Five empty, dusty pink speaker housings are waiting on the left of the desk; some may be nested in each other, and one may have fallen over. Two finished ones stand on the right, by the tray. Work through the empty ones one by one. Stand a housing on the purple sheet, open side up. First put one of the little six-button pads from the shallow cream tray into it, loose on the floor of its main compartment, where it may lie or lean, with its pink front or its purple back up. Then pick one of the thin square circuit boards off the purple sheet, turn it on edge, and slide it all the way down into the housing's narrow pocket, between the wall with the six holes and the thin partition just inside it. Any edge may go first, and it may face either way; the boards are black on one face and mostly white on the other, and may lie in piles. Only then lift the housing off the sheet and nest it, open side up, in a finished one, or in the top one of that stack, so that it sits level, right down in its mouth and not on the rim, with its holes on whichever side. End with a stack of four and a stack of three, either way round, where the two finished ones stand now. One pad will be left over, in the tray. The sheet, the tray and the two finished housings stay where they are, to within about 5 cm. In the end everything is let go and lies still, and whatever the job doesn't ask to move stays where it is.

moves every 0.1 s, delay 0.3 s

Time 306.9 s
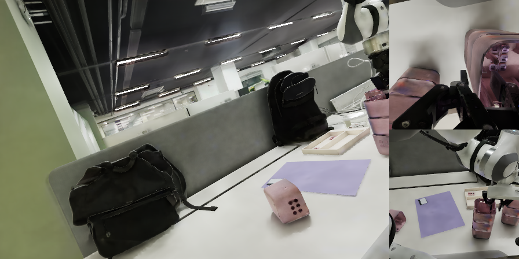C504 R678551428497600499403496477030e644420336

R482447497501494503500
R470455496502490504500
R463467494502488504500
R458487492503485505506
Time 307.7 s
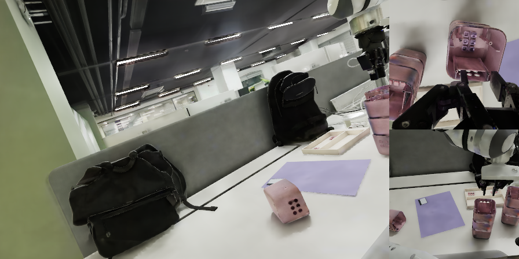C504 R667530427493600502406494466033e644419319

R461514495505487507500
R455516494506485508500
R463512495505488507500
R462513494505488507500
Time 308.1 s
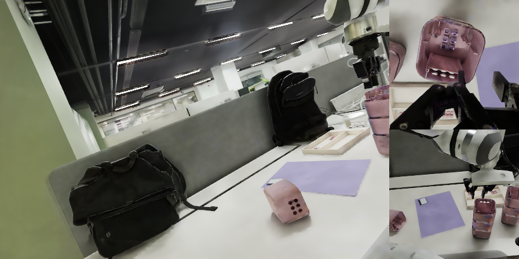C504 R657535424490599502412492453036e644419316

R460513494505487507500
R455515494505485508500
R464511495504488506500
R463512495504488506500
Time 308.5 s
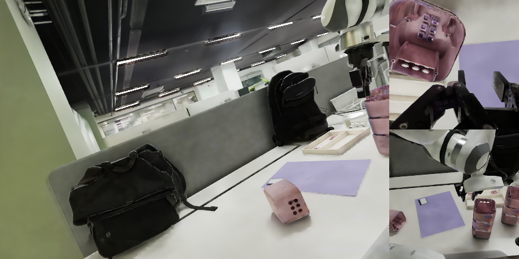C504 R646541422485599504419490443036e645419315

R462513496505487507500
R457516495506486508500
R466513497504489506500
R466515496504488505500
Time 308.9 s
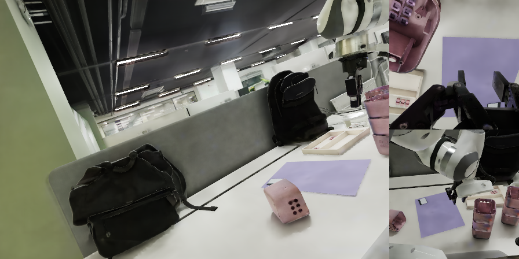C504 R635545420480598505427489433036e645419316

R465517497504487506500
R460521498505486506500
R470519499503489505500
R470522500503489504500
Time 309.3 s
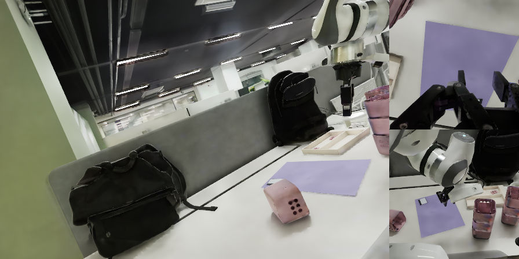C504 R623549417474596507436488424036e645419317

R469523501503488504500
R464525500504486504500
R473522502503489502500
R471524502503489502500
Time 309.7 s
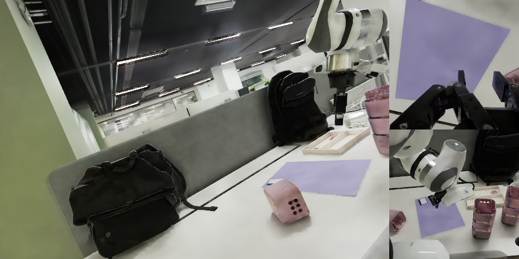C504 R612553415468594507447488416036e645419320

R469524502503488503500
R463525502504486504500
R472521506504489502500
R470522509504489501500
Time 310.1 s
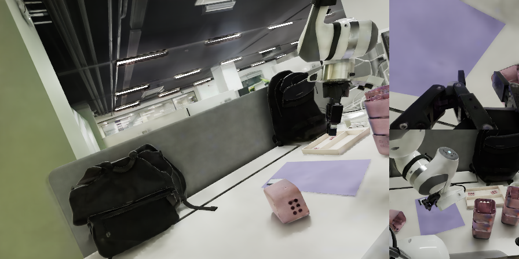C504 R602559412463593506458489410036e641419326

R467524509505488502500
R460526508505486503500
R467523508504489502500
R464525507503488502500
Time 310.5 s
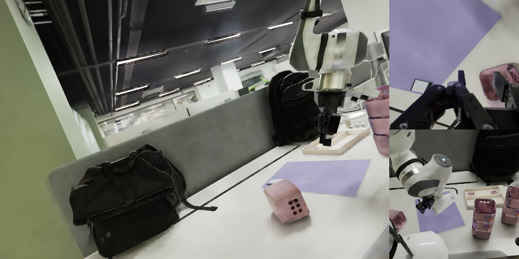C504 R592564409458591504470490405036e635419331

R460525506504487503500
R454527505505486505500
R463524506504489504500
R465526506503490503500
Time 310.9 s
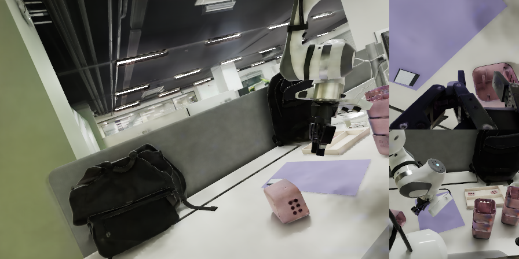C504 R583569408456590502481493402036e627421337

R467526507503490503500
R468525507503491504500
R470525507503492503500
R474523507503493503500
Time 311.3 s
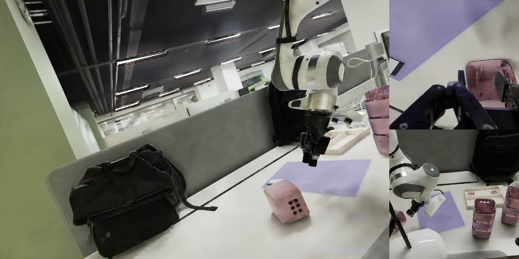C504 R573573406452588500493496400036e620423341

R478519507502495503500
R483518508502496502500
R487518508502498502500
R489518508
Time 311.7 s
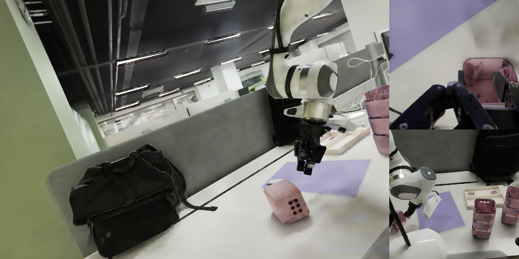C504 R567578405451587498501498400036e614426345

R490519508
R491519508
R491519508
R491516508
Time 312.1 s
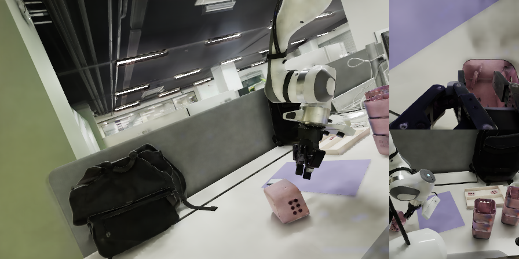C504 R566581405450587498503499400036e611428347

R491513508
R491510509
R491509509
R493508508
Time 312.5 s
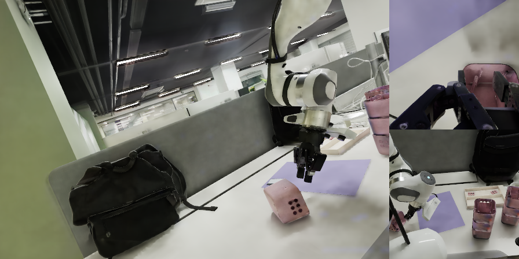C504 R566583405451587497503499400036e609429349

R496507505
R499504503
R500501502
R501498501
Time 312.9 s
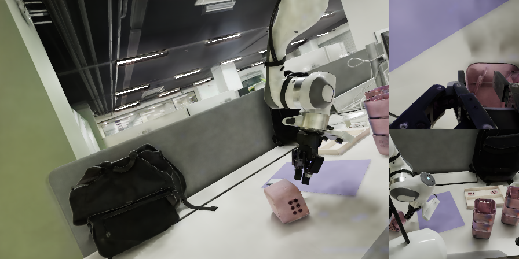C504 R563585407449586498503500400036e607431350

R501496500
R501496499
R500496498
R500496498
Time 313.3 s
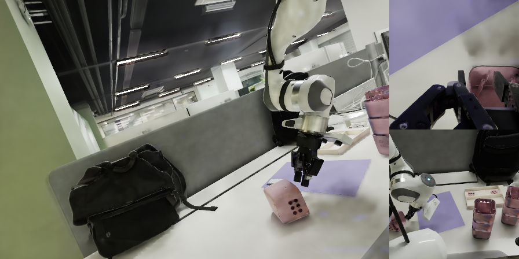C504 R563587408450586498503500400036e606432352

R500496498
R500496498
R500496498
R500496498
R500497498
R501498498
R502499497
R502500497
